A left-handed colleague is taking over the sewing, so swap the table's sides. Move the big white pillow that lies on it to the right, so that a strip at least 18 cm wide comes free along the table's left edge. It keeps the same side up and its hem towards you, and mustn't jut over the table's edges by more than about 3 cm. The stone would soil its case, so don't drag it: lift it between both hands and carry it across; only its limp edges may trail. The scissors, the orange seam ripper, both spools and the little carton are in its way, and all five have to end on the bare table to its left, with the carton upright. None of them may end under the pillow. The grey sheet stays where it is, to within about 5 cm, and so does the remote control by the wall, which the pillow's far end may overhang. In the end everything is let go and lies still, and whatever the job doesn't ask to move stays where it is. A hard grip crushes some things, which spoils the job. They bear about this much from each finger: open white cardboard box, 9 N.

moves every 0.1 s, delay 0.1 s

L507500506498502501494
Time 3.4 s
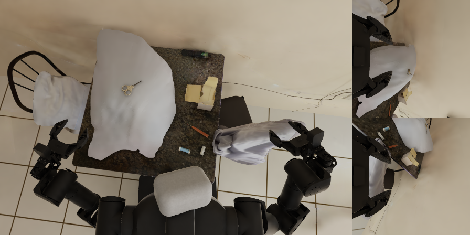C575 R610761313467559574592503538093e606770215 L391757316536528589593501462093e420784217

L515500512496505503494
L531498526493511506480
L543497536491514508483e452477516
L551498543489517510470e446468529
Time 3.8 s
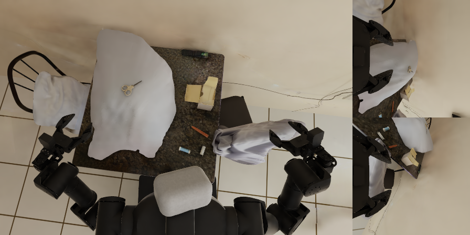C575 R610761313467559574592503538093e606770215 L399757323543536583589502454081e412780221

L553500543487518511478
L554499544487518511473
L554499544487518511482
L550499542488517510489
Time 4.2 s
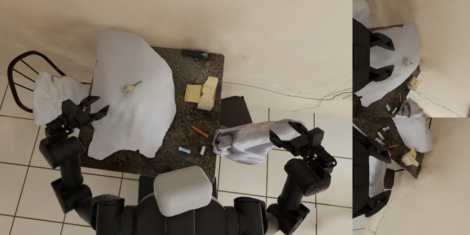C575 R610761313467559574592503538093e606770215 L421756341555555563574503433050e394765238

L546498541488516510500
L533499530491511507500
L522499520494508505500
L511500509497504503500
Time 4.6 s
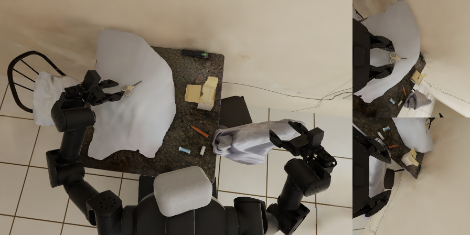C575 R610761313467559574592503538093e606770215 L437756354558569543560500420043e391748259

L504500503
hold
hold
hold
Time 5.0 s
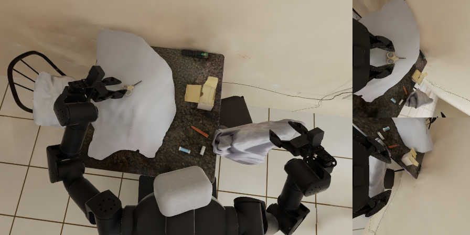C575 R610761313467559574592503538093e606770215 L439756356558571541558500418043e392745263

L504506503
L508511506
L513518508
L515522510
L512520507
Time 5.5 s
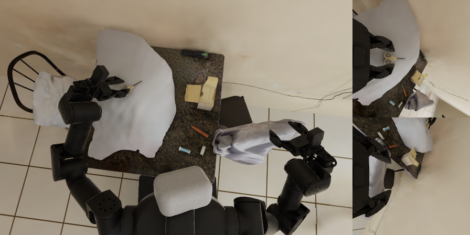C575 R610761313467559574592503538092e606770215 L442760359557571541558500419043e395748264

L507515503
L503512502
L502513502
L501512502
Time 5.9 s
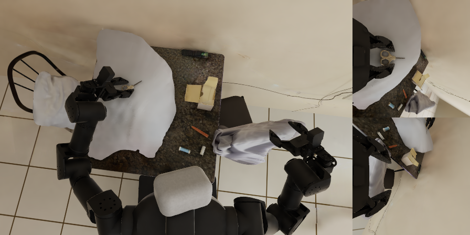C575 R610761313467559574592503538092e606770215 L445766360558571541558500418043e397751264

L501511501
L501506501
L500504500
L500503500
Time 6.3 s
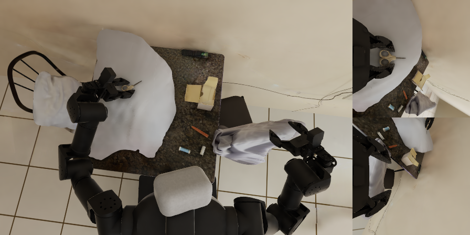C575 R610761313467559574592503538092e606770215 L445769361558571541558500418043e398753263

L500503500
L500503500
L500503500
L500502500
L500502500
L500501500500500500488
L500500500500500500488
L499501500500499500460
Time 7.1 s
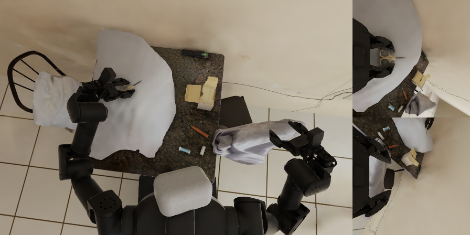C575 R610761313467559574592503538092e606770215 L446769361558571541558500418039e398753263

L500501499500499500465
L500503499499500500475
L499503499499500500484
L499503499499500500484
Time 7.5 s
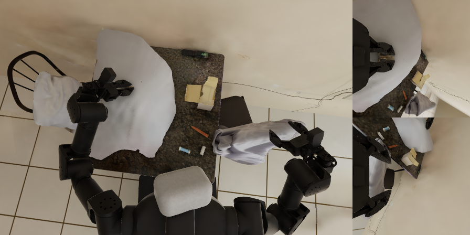C575 R610761313467559574592503538092e606770215 L446768361558570541558500418017e398753263

L499502499499500500484
L497495498
L496487497
L493472496
L493459495
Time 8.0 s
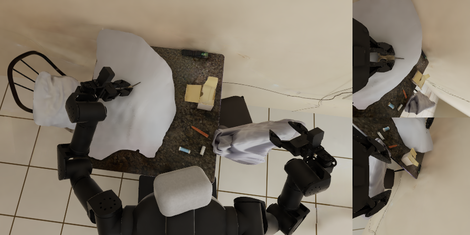C575 R610761313467559574592503538092e606770215 L444766360558571540558498419017e397751264

L494462497
L496472498
L499486499
L500493500
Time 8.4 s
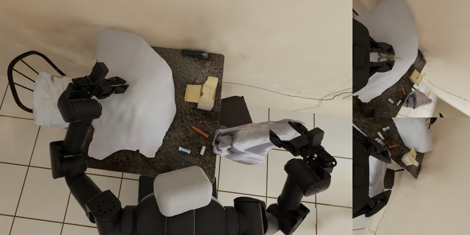C575 R610761313467559574592503538092e606770215 L442754359558571541558499419017e395744266

L501498499
L501497499
L501497500
L501497500
L500497500
L500498499
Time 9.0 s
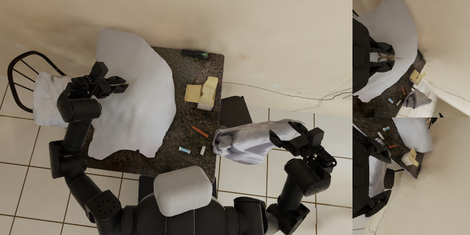C575 R610761313467559574592503538092e606770215 L442753359558571541558499419017e394743267

hold
hold
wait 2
L494501493501501500490
L489503486501502500490
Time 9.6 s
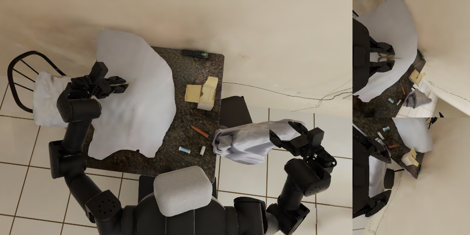C575 R610761313467559574592503538092e606770215 L442753358558571541557500418017e393744265

L476506472501505499490
L467508460501507498490
L456509453501507498490
L455510449501508499490e471501440
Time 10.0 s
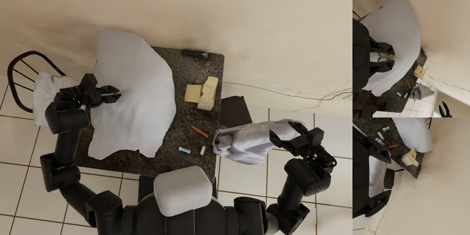C575 R610761313467559574592503538092e606770215 L433755345563569536549500413017e386747253

L454511449501508499490e475497439
L452510450501507499490
L454513449500507498490
L454514450500507498490e497505454
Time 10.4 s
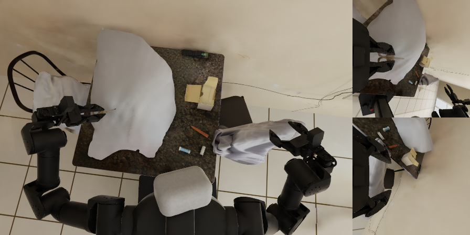C575 R610761313467559574592503538092e606770215 L416759323569567527536500407017e379748230

L456521451501508498490e499504458
L456526452500508499490
L460536455499510500490
L462542457499512502490
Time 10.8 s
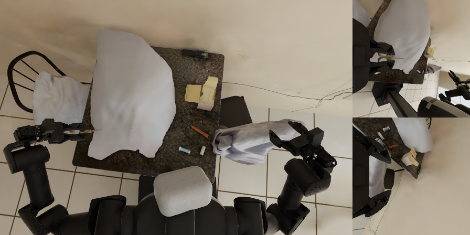C575 R610761313467559574592503538092e606770215 L400767303574565517521502402017e378749215

L466549460498513503490
L468553463497512504490e490475495
L471557464497512504490
L472558465497513504490
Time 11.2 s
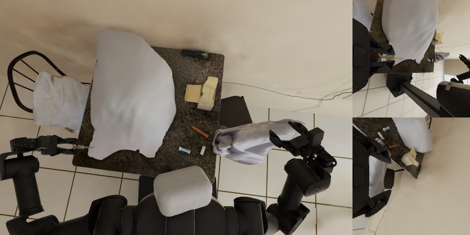C575 R610761313467559574592503538092e606770215 L387786288573568503501503400017e374741209

L479559473497510502490e495492523
L484559481497506502490
L491548488497502502490
L499535496
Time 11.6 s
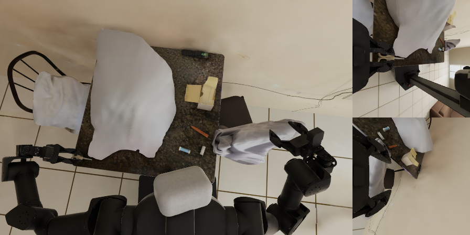C575 R610761313467559574592503538092e606770215 L379808279570571492488501401017e374740217

L501522501e504508514
L501517501e502504514
L498510499499500500514
L500504499499500500509
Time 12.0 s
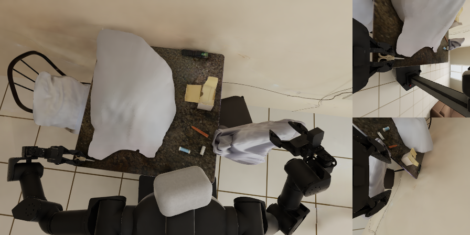C575 R610761313467559574592503538092e606770215 L379817278570571492488501401018e375744222

L501502499500500500507
L500501499
hold
hold
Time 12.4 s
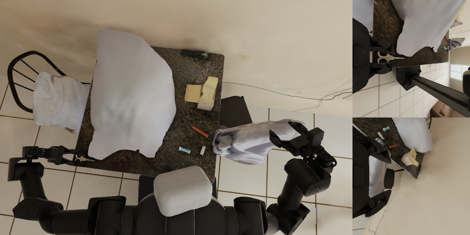C575 R610761313467559574592503538092e606770215 L379817278570571492488501401025e375744222

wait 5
L500491500
L500481500
L510464504
L521453506500503500500e483444487
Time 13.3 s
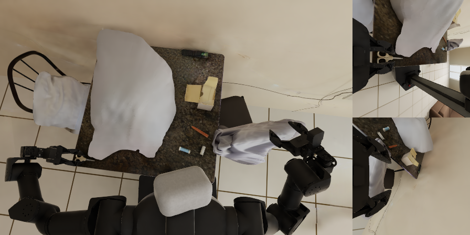C575 R610761313467559574592503538092e606770215 L380812279571571493489501401025e373739220

L541456508499507499513e490462487
L556462513498507498513
L561463517500507497519
L560465518501506496513
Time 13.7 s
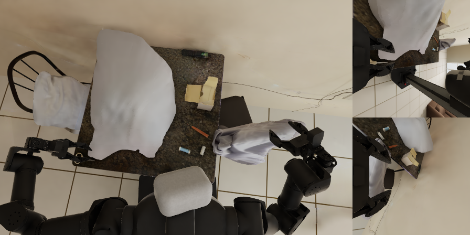C575 R610761313467559574592503538092e606770215 L396796283571569487484499401037e370727215

L561468517501507497511
L562469516500507497506
L564473514500507497500
L564478513500507498500
